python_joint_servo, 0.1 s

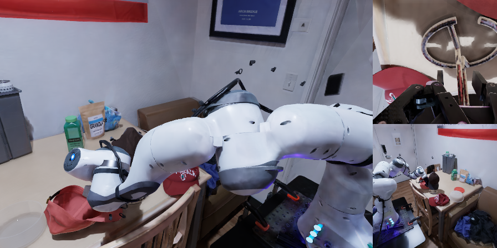R joints 70 80 -45 -68 10 118 112, 600 327 69, 23 -63 -74, 94 34 0, 43. Camera -54 625 691, 68 -59 -43, -63 -77 7
arm.servo_j([1.217, 1.398, -0.785, -1.184, 0.167, 2.057, 1.954])
arm.gripper.move(0.043)

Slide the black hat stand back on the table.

arm.servo_j([1.212, 1.408, -0.782, -1.200, 0.162, 2.100, 1.937])
arm.gripper.move(0.038)
